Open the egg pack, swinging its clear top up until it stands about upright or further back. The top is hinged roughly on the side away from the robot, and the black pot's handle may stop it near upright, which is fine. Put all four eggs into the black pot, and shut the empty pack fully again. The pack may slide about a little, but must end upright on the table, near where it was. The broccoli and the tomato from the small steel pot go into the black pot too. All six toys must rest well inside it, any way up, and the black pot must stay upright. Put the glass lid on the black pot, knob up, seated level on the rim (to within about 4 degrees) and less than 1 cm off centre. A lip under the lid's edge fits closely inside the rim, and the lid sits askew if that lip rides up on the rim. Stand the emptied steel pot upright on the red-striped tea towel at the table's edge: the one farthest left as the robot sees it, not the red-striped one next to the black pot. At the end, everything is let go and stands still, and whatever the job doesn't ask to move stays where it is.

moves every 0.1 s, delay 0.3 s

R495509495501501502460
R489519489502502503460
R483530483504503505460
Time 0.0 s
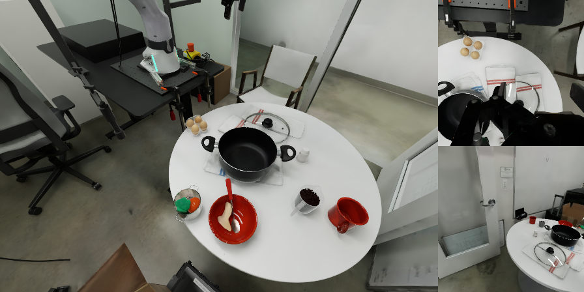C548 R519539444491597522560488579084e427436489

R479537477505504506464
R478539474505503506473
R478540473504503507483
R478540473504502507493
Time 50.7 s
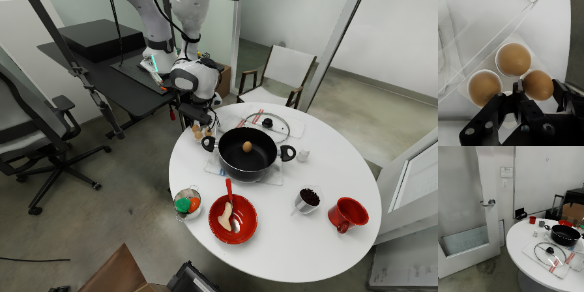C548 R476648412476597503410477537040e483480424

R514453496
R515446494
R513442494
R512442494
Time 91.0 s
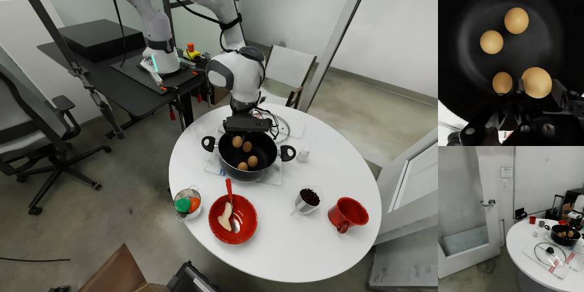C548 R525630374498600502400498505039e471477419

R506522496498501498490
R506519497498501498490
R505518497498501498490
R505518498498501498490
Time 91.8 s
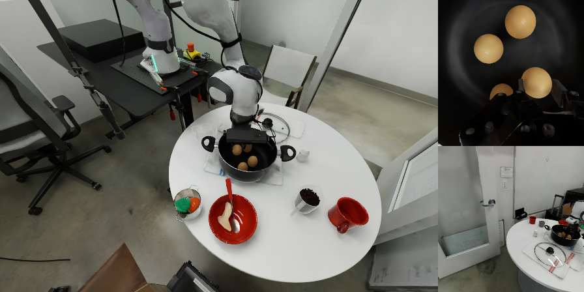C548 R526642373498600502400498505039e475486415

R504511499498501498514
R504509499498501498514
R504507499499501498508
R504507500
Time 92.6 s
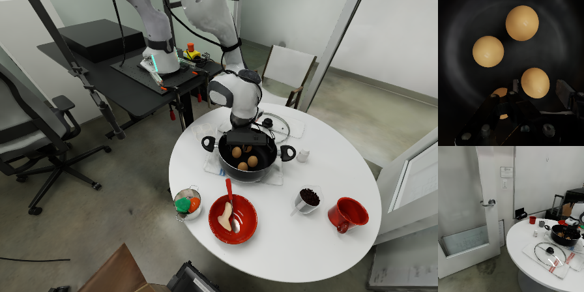C548 R526644373499600501400498505053e476488415

hold
hold
R500498500
R501498501
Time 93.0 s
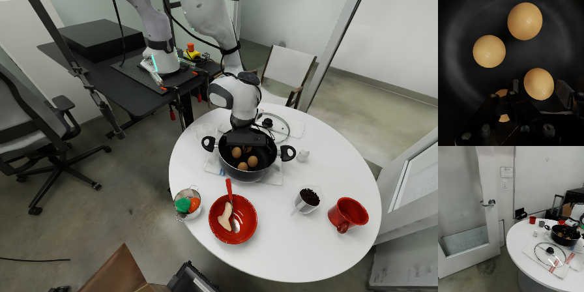C548 R527646373500600500400500505052e476490414

R501498502
R501499502
hold
hold
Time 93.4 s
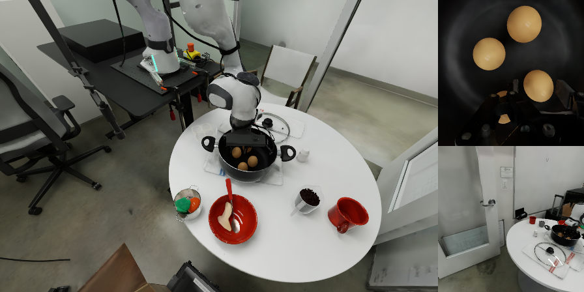C548 R527646373500600500400500506052e475490414

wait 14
R499485501
R499470500
R499457501500501500500
R498448501500502500500
R496446503501511501500
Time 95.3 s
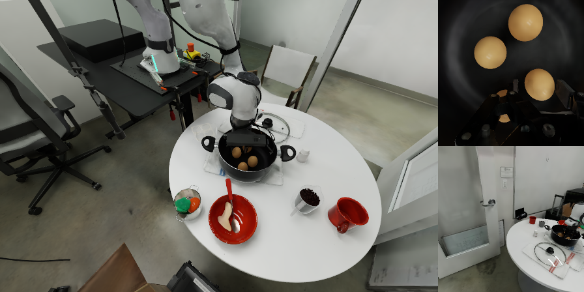C548 R527646373500600501400500506052e475489414

R495448505503519502500
R494451508504525502500
R493453510504528502500
R489460514504529502500
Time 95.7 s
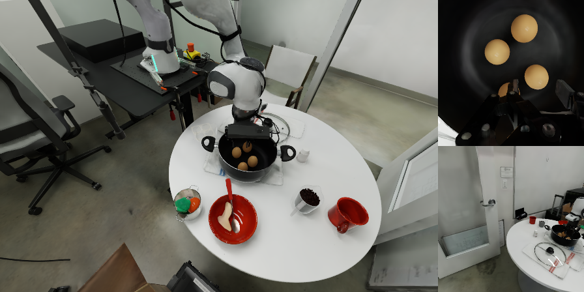C548 R528634371500600500400500510052e472481416

R484466517503529503500
R480475521503530503500
R476480523503530504500
R471486526503530504500
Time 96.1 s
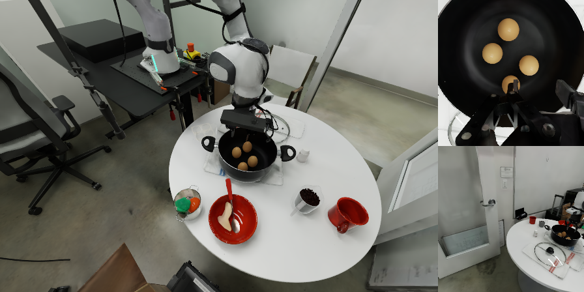C548 R526622373498600504406497534052e469472421

R467489526502531504500
R466491527502531505500
R467491526501530504500
R478491517499522503500
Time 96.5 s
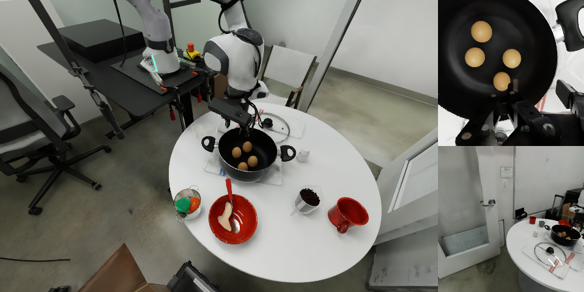C548 R520618379496599509420491559052e467466425

R482492515499522502500
R485493512498523502500
R489494509498520501500
R491496507497516501500
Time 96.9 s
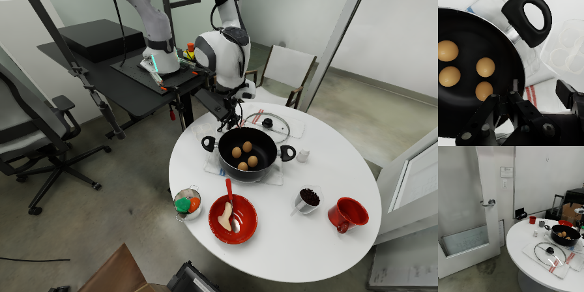C548 R510618387493599515437484576052e466462427

R493497506497513501500
R494497505497511501500
R496497504497509500500
R498498501497508500500
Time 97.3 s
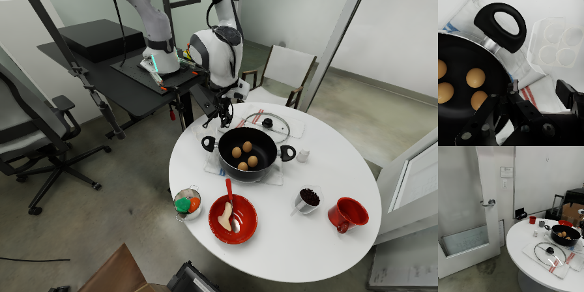C548 R505618391493598517451482585052e465460429

R500500499497508500500
R502502498497509500500
R503504498497509500500
R504504497497507500500
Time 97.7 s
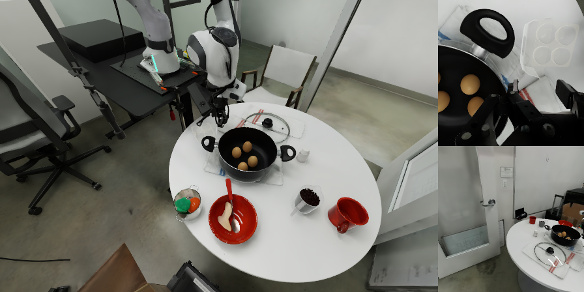C548 R503619393493598518457481588052e465460429

R504503496497506500500
R505503495497505499500
R505502495497504499500
R505502495497503499500
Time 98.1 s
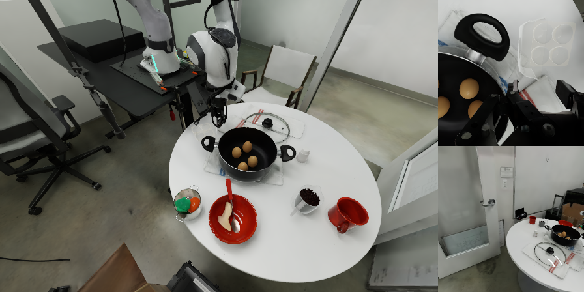C548 R502620394493598519462480590052e465460429

R505502495497503499500
R504502496497503499500
R503502498
R501501499
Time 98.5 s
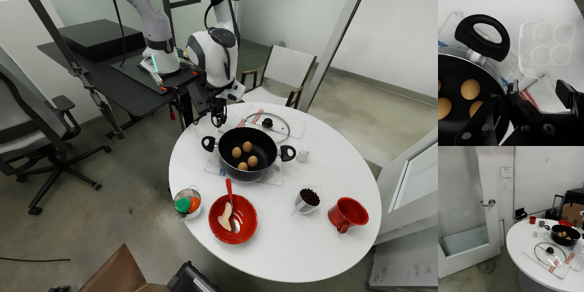C548 R503620393493598518463481591052e465460430

hold
hold
hold
hold
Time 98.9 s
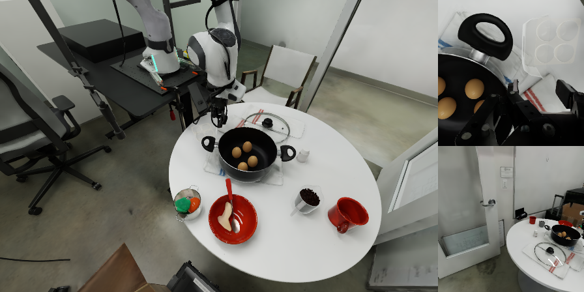C548 R504620393494599516465483592052e467460430

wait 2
R499509500501500501500
R499518500502499501500
R499525501
R500529500
R501527498
R502522496
R503514495
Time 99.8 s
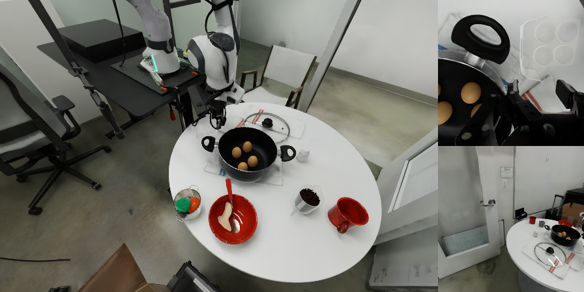C548 R502624394494598517466482592052e468462428

R504508494
R504504494500499500460
R503502494500499500460
R503502494500499500460
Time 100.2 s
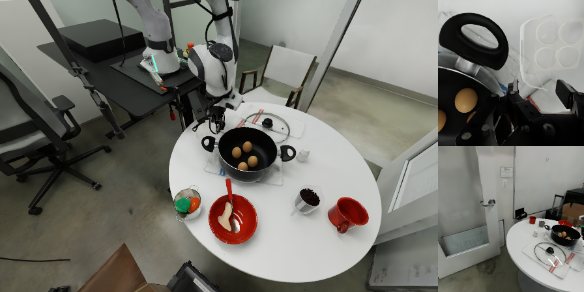C548 R502629395494598518466481592052e469466425

R502502495500499500460
R502503496500499500464
R500503497500498501464
R500502499501498501464
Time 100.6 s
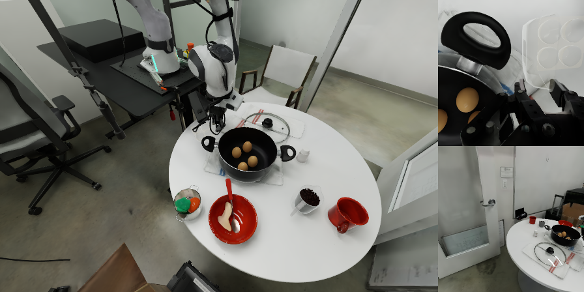C548 R503630394494598517466482592036e469467425

hold
R498500501
R498500502
R498499502
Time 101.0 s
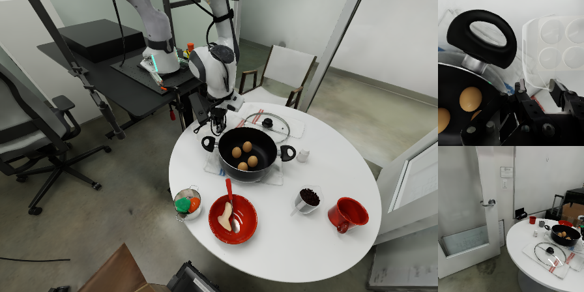C548 R503630393494598517466482592035e470467424

R496497507496499499490
R495494512492498497490
R493492517488497495490
R490489524486497494490
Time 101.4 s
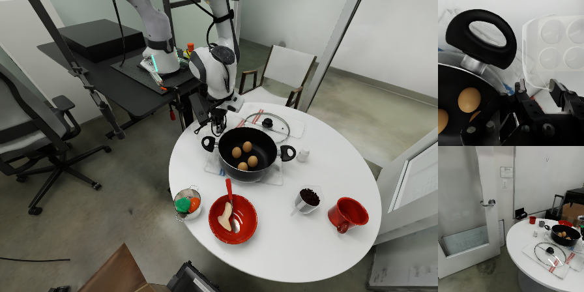C548 R503630393493598518465481592035e470468424

R488486527485498494490
R488484527485498493490
R489483526485499493490
R489483526485499493490
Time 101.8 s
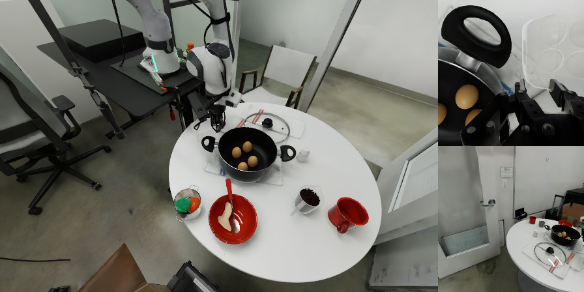C548 R502632396497600508460492591035e473467427

R489483525486499492490
R489484524486499492490
R490487520488500493490
R490490515490500494490
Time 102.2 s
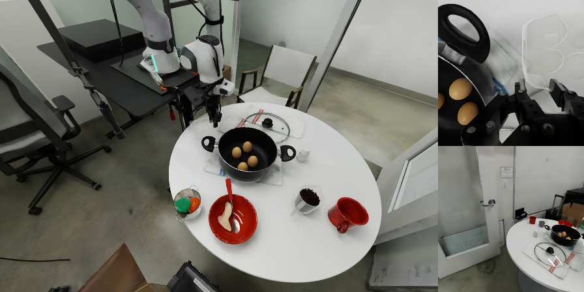C548 R499631403503600493456507590035e478466432

R493492509493501496490
R495493504495502497490
R496493501497503498514
R497493500497503499513
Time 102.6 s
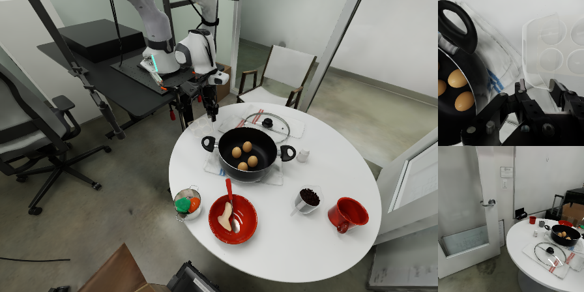C548 R497629409509598484454519587035e483467435

R497493500497503499513
R497493500497502499507
R498494502
R498496502
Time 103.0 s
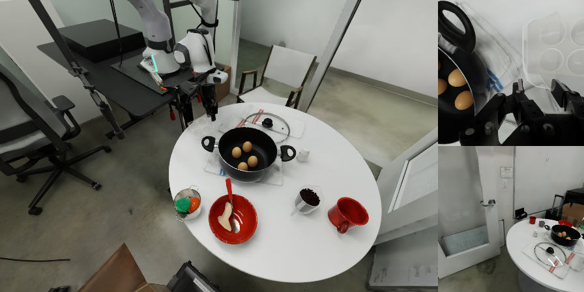C548 R497629409509598482454521587044e485468436

R499497501
R500497499
R500498499
R501498499
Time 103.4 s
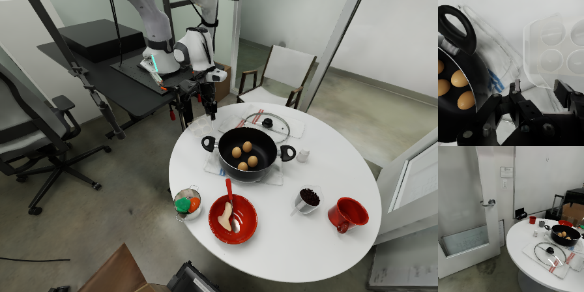C548 R496628410510597480456523587048e486468437

R501498500
R500491501
R499484503
R498479505
R497476506
R495480505504500502500
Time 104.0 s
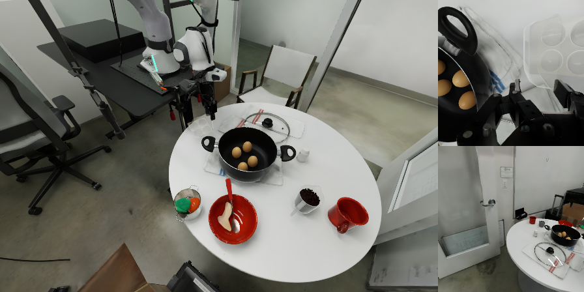C548 R496627409510597479456523587048e485467437

R494484502508500504500
R492489497514500507500
R490492491519500509500
R490494484522500510500
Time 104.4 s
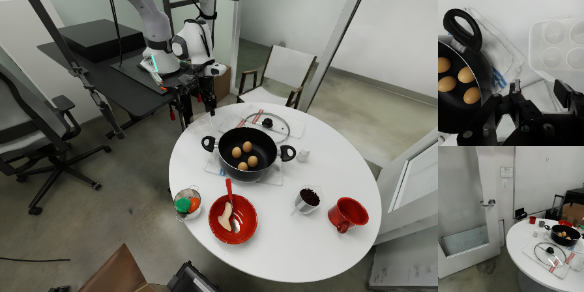C548 R496622410510597479456523587048e481462440

R491494479522500510500
R492496478522499510500
R493498480521498509500
R497501486516497507500
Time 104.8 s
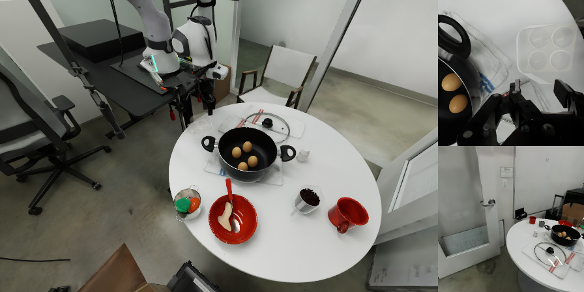C548 R493620410500600498456502590048e470455439

R500503488515497505500
R501506492515497505500
R501507492516498505500
R501508491513498504500
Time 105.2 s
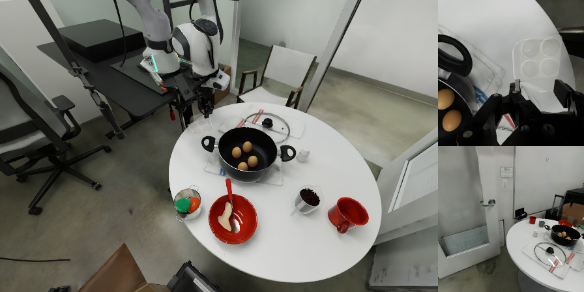C548 R489618405491598516458482589048e460454434

R501509490513498503500
R501509490513499503500
R502509492511499501500
R504508493508499500500
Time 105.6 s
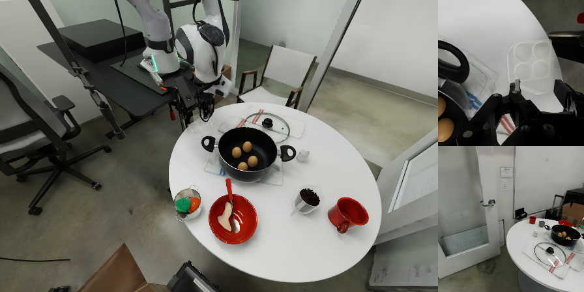C548 R488617404484595527459469586048e460455432

R504508495506499499471
R504507497504498498471
R504506498504498498474
R503506498504498498484
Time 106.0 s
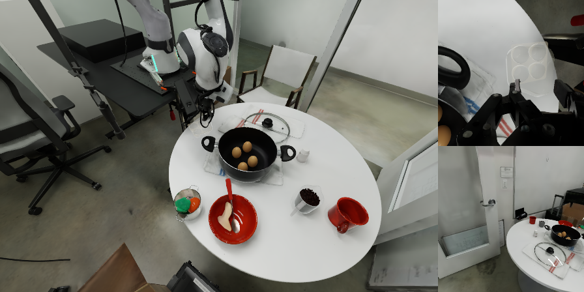C548 R487618402481592533461462584046e460458429

R502505497503499499493
R502504497
R501503498
hold
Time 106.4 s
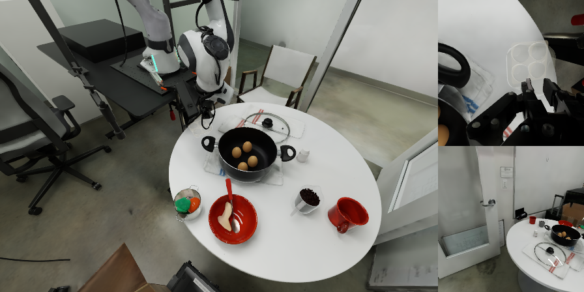C548 R488618402481592535459460582019e460459428

hold
R500498501
R500498501
R499498501
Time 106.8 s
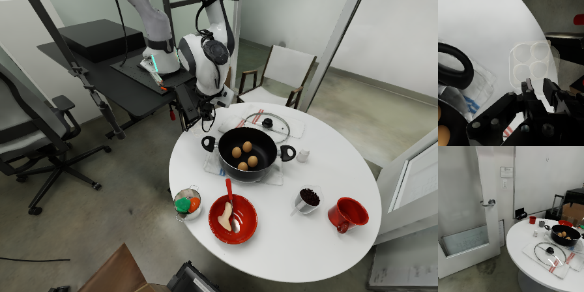C548 R488620401482591536459459582019e460461426

R499498501
R499498501
R499498501
R499498501
R499498501
R499498501
R499498501
R499498501
R499498501
R499498501
R499499501
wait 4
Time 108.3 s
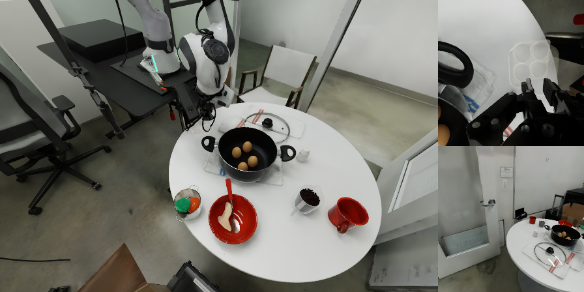C548 R488619401482591536459459581019e460460426

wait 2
R496502508500499500500
R492503516
R491503518500497500500
R492503516499497499500
R496502508498497498500
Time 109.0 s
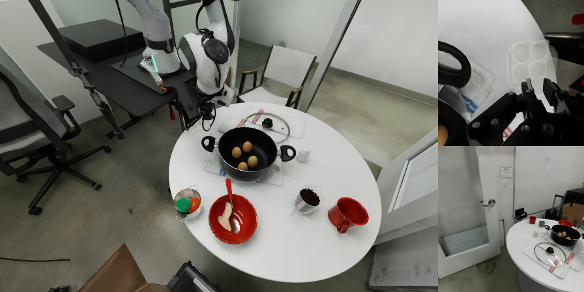C548 R488619403481591537459459581019e460460426

R498501502497498498500
R500501498497498498500
R500501497498498498500
R499507499498498499500
